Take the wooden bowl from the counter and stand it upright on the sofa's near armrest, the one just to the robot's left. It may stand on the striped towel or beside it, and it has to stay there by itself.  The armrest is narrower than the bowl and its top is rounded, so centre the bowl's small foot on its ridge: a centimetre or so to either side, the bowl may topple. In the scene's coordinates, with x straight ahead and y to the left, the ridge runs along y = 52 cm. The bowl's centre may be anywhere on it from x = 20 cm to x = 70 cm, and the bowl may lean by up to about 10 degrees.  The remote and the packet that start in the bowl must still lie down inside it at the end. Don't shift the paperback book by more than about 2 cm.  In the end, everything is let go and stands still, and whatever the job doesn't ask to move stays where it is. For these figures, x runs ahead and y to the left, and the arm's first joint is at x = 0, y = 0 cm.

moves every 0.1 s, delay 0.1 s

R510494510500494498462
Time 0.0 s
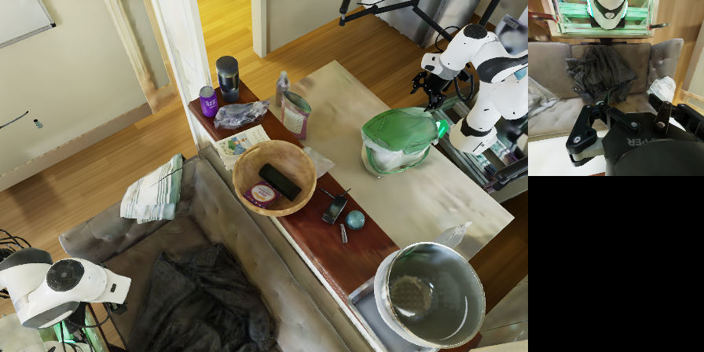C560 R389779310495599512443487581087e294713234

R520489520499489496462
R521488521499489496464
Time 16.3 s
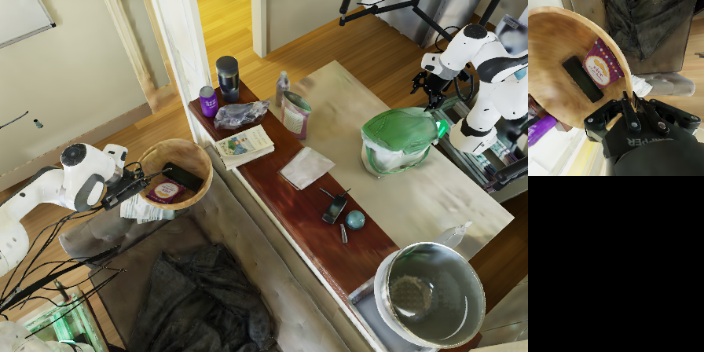C560 R387783401516596524416525453014e335695276

R473521506
R472523508499497500490
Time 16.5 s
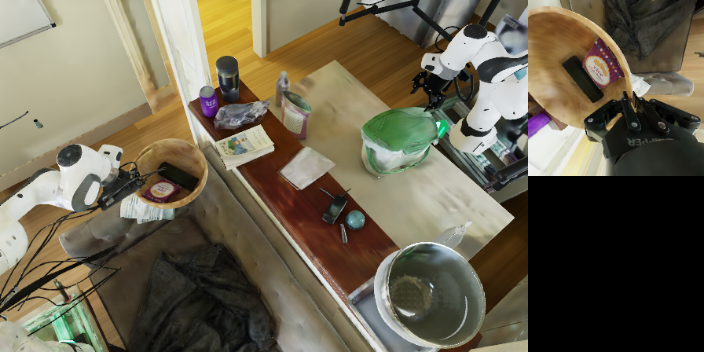C560 R381786403515596524417526451014e335695277

R472525509499497500490
R470527511499496500490
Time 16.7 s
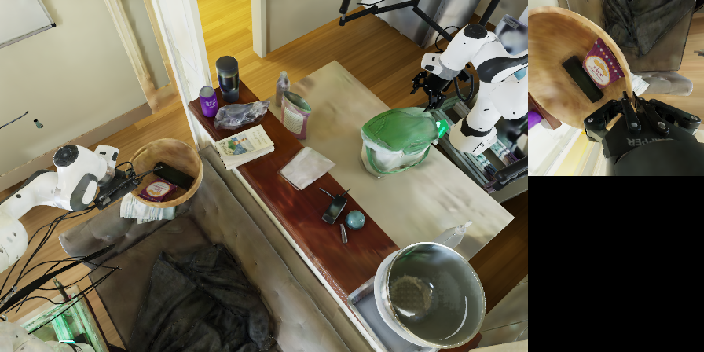C560 R377789405515596524418525449014e335696278

R475523508
R474524509499497501490
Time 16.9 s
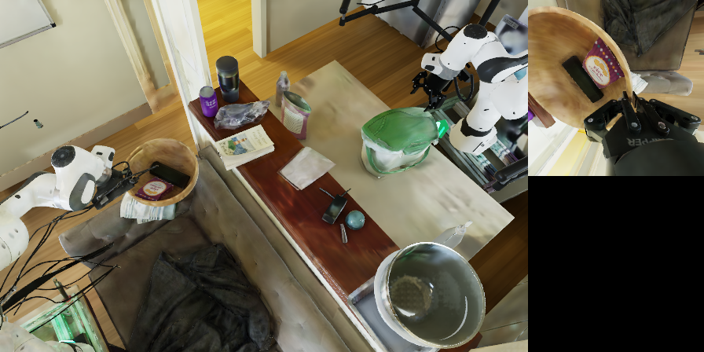C560 R372793407514596525419525447014e336696280

R474525510499497500490
R471528512499497500490
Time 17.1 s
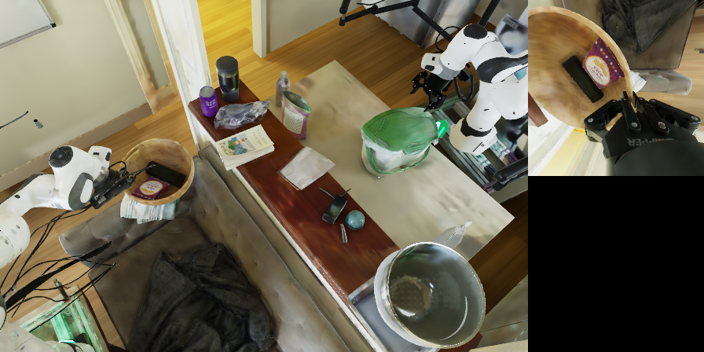C560 R368796410513596525420525446014e336696283

R476523509
R475526509499498501490
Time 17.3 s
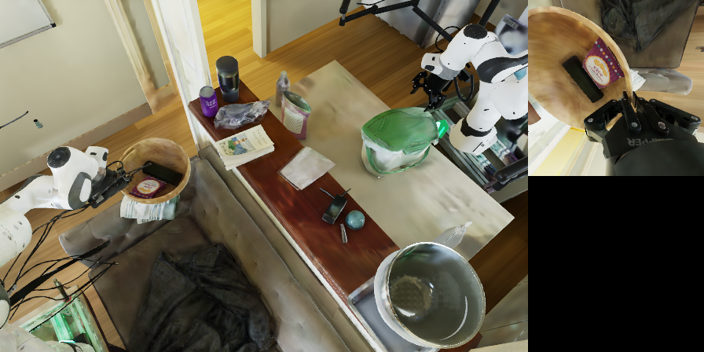C560 R363800412513596526421525444014e337697285

R475527510499497501490
R474530512499497500490
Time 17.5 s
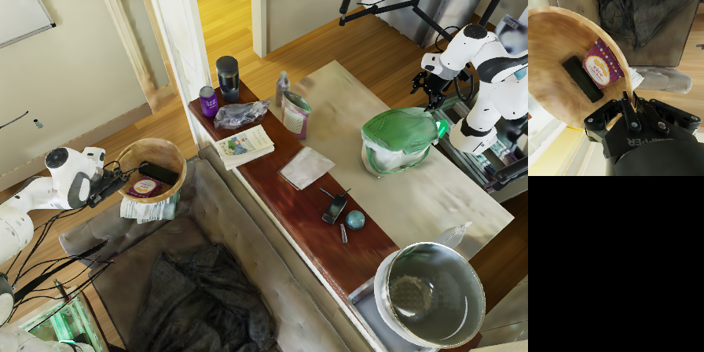C560 R359803414512596526422525443014e337698288

R479525509
R478527510498498500490
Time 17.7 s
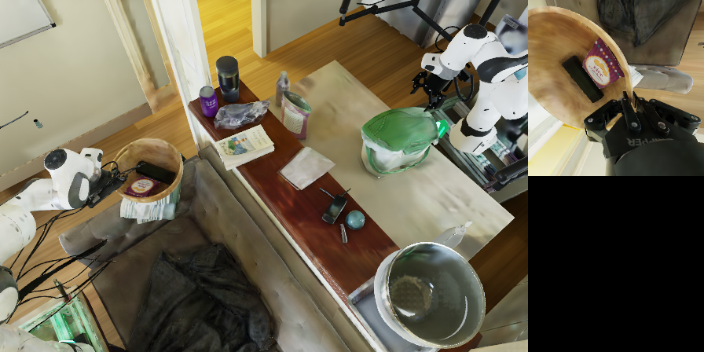C560 R355807416511596526423525441014e338698290

R478528512498497500490
R477531515498497500490
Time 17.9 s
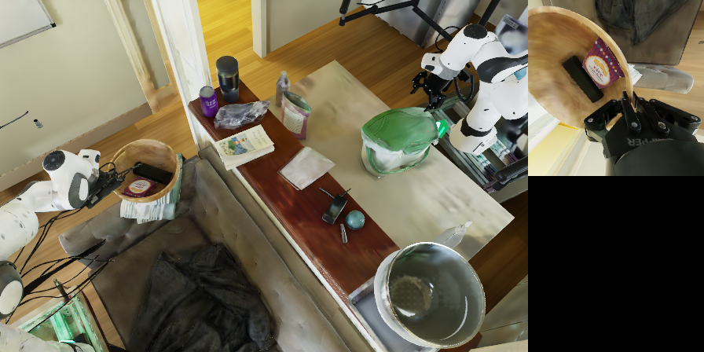C560 R350812418511596526425525439014e339700294

R482526513
R482530513498498501490
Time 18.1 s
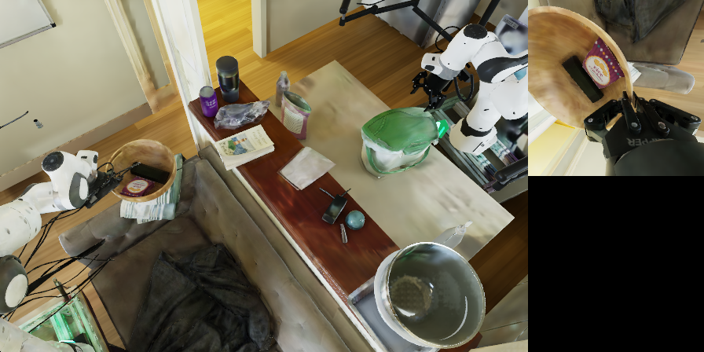C560 R347816420510596526426525438014e339701297

R483533513
R482537514499498500490
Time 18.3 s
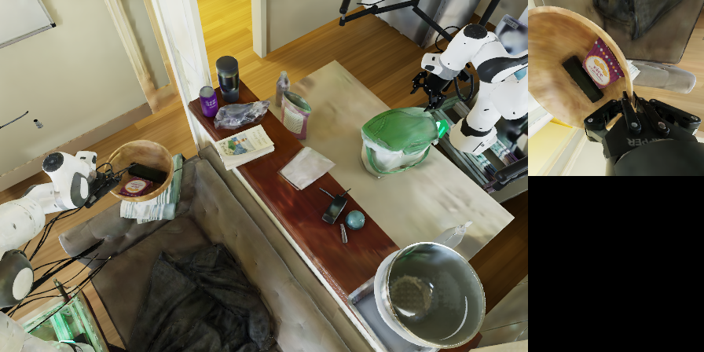C560 R344820422509596526427524436014e340703301

R486530511
R488534509
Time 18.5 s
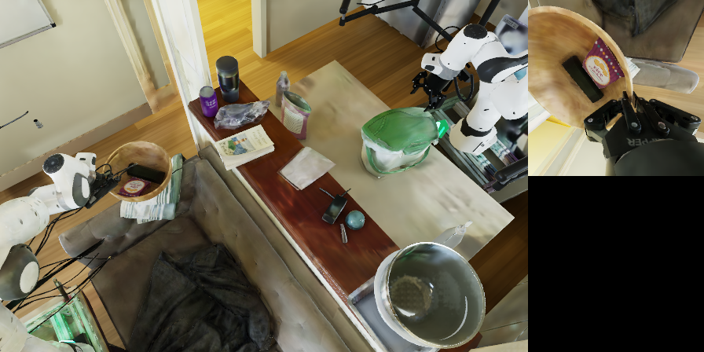C560 R340825424508596527428524435014e341705305

R492536508
R495536507
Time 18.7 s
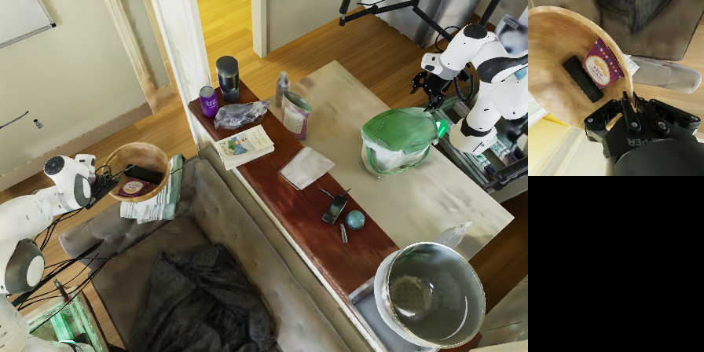C560 R337830425508596527428524435014e342707309

R496534507
R499530505
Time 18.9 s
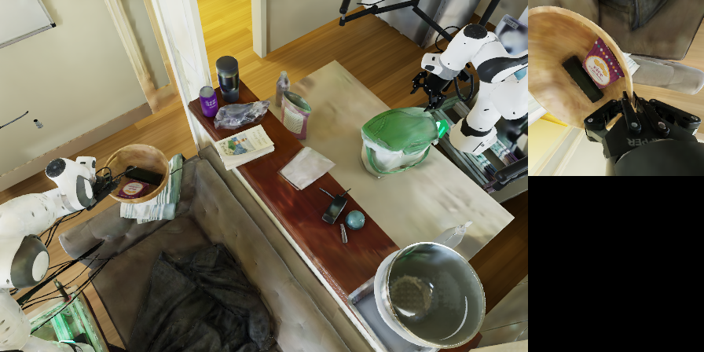C560 R335837426507596527428524435014e342710313

R502525503
R504520502
